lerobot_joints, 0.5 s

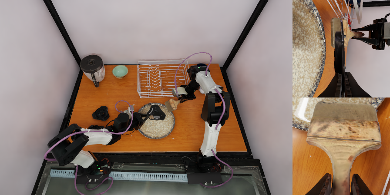R joints 1 119 102 -79 -22 -104, 371 -221 104, -13 38 -92, 96 27 -3, 18. L joints -48 85 24 45 9 -85, 253 -6 126, 53 -80 -28, 12 -26 96, 2. Camera -155 -12 967, 54 1 -84, -1 -100 -2
{"right_j1.pos": 1.4, "right_j2.pos": 119.1, "right_j3.pos": 101.6, "right_j4.pos": -79.1, "right_j5.pos": -22.4, "right_j6.pos": -103.7, "right_grip.pos": 21, "left_j1.pos": -47.6, "left_j2.pos": 85.2, "left_j3.pos": 24.1, "left_j4.pos": 44.8, "left_j5.pos": 9.0, "left_j6.pos": -84.6, "left_grip.pos": 2}

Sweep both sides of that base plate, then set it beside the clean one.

{"right_j1.pos": 1.4, "right_j2.pos": 119.1, "right_j3.pos": 101.6, "right_j4.pos": -79.1, "right_j5.pos": -22.5, "right_j6.pos": -103.7, "right_grip.pos": 0, "left_j1.pos": -47.5, "left_j2.pos": 85.5, "left_j3.pos": 24.0, "left_j4.pos": 46.8, "left_j5.pos": 9.4, "left_j6.pos": -84.6, "left_grip.pos": 0}
